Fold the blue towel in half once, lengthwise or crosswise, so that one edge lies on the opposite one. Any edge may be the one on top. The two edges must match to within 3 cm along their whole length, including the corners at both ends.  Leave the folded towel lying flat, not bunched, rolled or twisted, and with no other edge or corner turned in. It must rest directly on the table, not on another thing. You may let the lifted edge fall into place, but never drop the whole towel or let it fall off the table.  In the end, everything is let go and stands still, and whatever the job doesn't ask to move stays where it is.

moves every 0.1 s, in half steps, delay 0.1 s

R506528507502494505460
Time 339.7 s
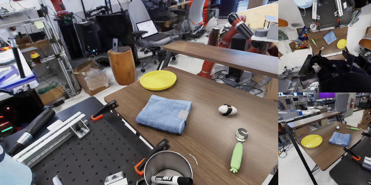C533 R510491331505598520454484587087e396421273

R513556514503488512460
R521582522504482517460
R525574522505484513460
R530578526505484513460
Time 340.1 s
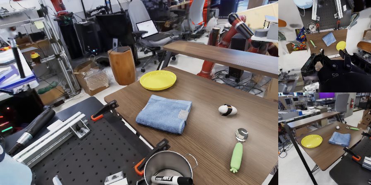C533 R511500332497598521450481584057e401419275

R532578527507482514469
R533582529508480517478
R531564524507484514487
R536566527505484513495
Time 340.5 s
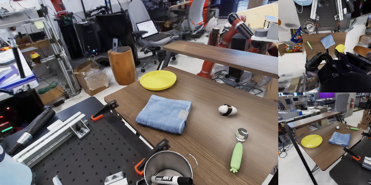C533 R512512334488597522445475579026e411417280

R538570527507484514500
R541578531506480516500
R539566526505484513500
R541570526505484513500
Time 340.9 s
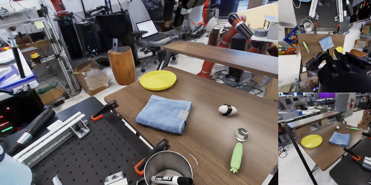C533 R515523337478595523441468574026e422417287

R540574528504482515500
R540580528506480516500
R535566524504484515500
R535570524504482517500
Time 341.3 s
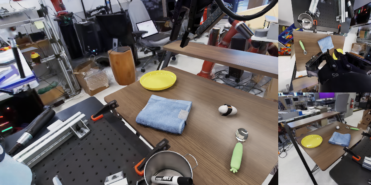C533 R518535340470593523438463569026e434419296

R535572526505482518500
R536578527507480520500
R533564521506484516500
R535570520505482518500
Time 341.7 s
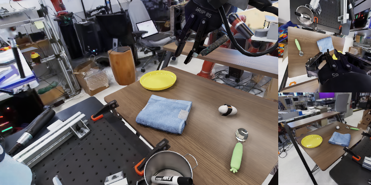C533 R521546344461590522435457563026e446424305

R537574520505482518500
R538580523507480520500
R534566521506484516500
R535572526507484518500
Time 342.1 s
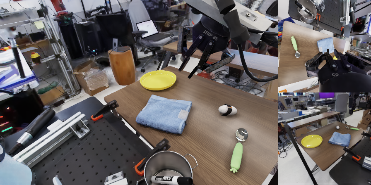C533 R524557345453586519434451557026e457432313

R536574528509482519500
R537580531508480521500
R535566526508484517500
R536572527508484517500
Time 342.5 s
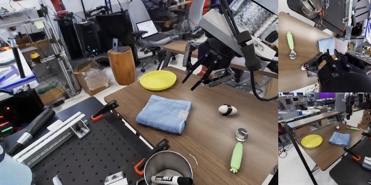C533 R526568348444582516433445550026e467443319

R536574528509484519500
R537578529511482520500
R536568527510486517500
R535564524508488517500
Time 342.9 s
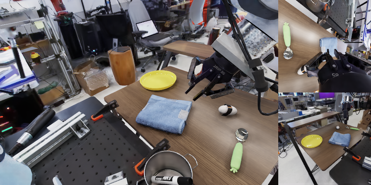C533 R529580351437577513434439544026e476455323

R532552522509488515500
R530542522508490512500
R529536519508490512500
R524528515507492509500
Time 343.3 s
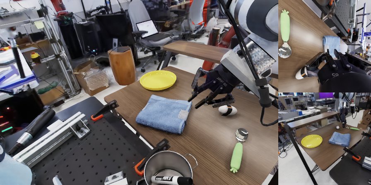C533 R531588353432573511436434540026e482467324

R523522512505492509500
R520518509506494507500
R518514508504494506500
R517514507504494506500
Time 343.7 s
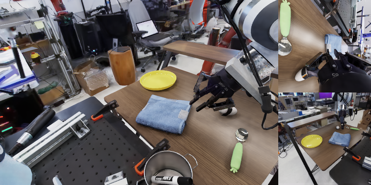C533 R533592355430571510437432537026e485474324

R517514507504494506500
R515510505504494506500
R513504501503496503500
R512500498
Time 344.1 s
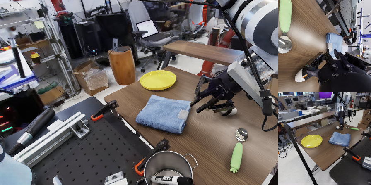C533 R534594356428569509438431536026e487479324

R510494498
R509492499
R507492499
R507494499
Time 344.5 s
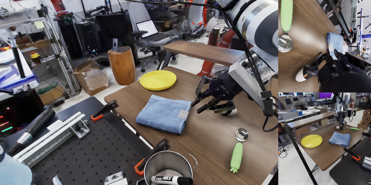C533 R534594356428569509438430535026e487480324

R505498498
hold
hold
hold
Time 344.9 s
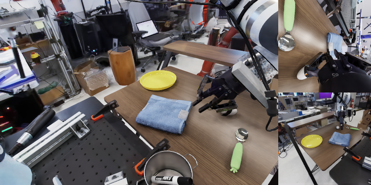C533 R535593355428569510438430534026e488481323

hold
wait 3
R483514499
R470524500
R461534500
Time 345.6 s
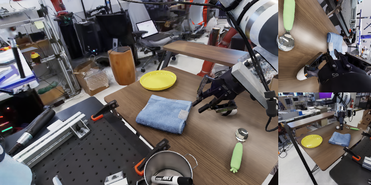C533 R534594355427568509438429534026e488481323

R461538500
R469530502
R474524504
R478518506
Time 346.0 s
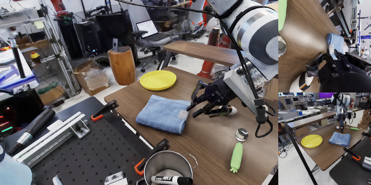C533 R530599355426567509439429535026e487481324

R480516507
R482516507
R481514509
R481514509
